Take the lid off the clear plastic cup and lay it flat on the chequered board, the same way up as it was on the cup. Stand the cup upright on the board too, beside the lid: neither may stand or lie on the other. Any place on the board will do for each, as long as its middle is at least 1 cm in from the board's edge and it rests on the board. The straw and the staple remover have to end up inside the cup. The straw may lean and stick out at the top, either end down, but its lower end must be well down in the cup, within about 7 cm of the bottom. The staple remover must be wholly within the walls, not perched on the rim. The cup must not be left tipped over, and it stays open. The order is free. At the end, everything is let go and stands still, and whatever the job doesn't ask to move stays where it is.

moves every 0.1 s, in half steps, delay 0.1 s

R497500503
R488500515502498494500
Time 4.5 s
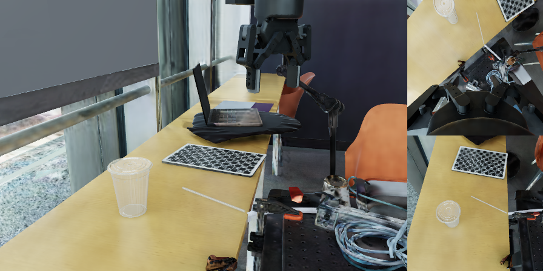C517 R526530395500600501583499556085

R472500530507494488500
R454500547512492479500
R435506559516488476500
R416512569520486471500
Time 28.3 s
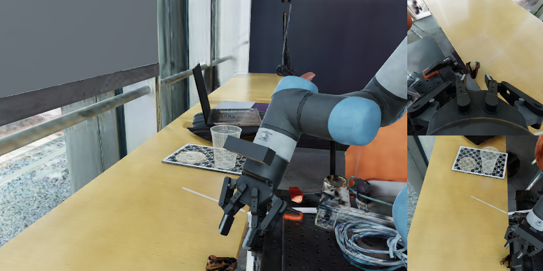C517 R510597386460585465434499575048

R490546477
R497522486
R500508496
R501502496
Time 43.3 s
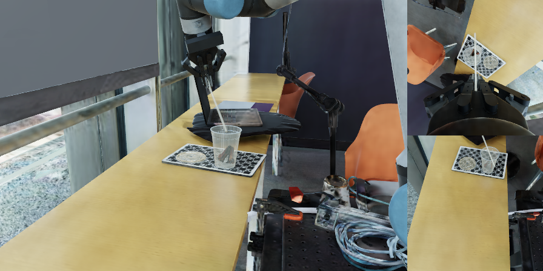C517 R501542498518591537404525485006

R536466539532528517494
R540468536530528516494
R543468533530526516494
R544468530532526517494
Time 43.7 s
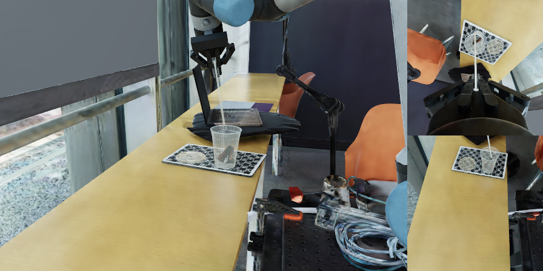C517 R508535506517583554402515508006

R546468526532526518494
R546468524532526518494
R530480516519516512494
R514492508509508505494
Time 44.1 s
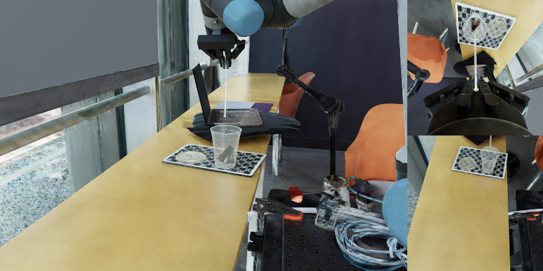C517 R515529510518573566403502524006

R504500501
R504500501
R504500501
R504500501
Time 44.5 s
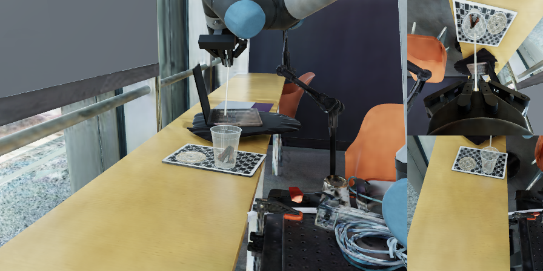C517 R516529511518572567403500526006

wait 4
R497522501
R493574502
R490636498
R490674488
R495668479
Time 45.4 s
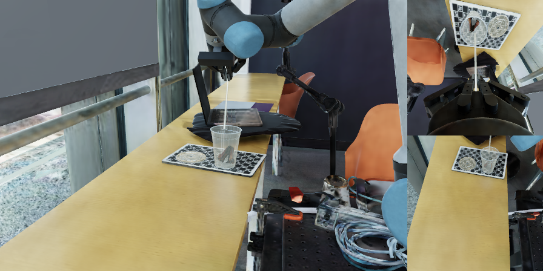C517 R516543511518572567404500527006

R497622480
R498562489
R496520494
R497506497
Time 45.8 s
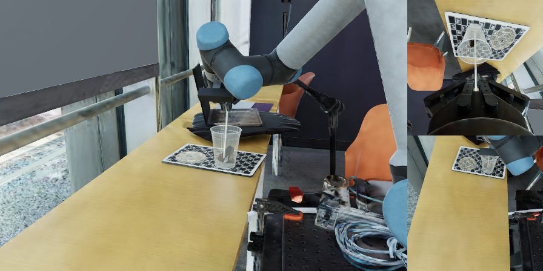C517 R516562508518572567404499527006

R497506497
R496504499
R496504499
R498504499
hold
R500502500500500500540
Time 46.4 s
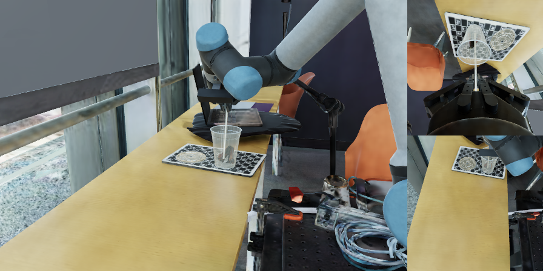C517 R515562508518572567404500526006

R500500500500500500540
R500500500500500500540
R500500500500500500540
R500500500500500500540
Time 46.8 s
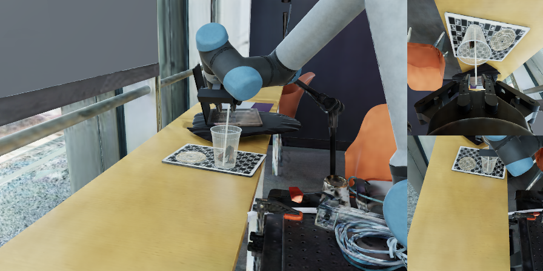C517 R515562508518572567404500526037

R498500499500500500540
R493464478500500500529
R488426459500500500517
R485394445
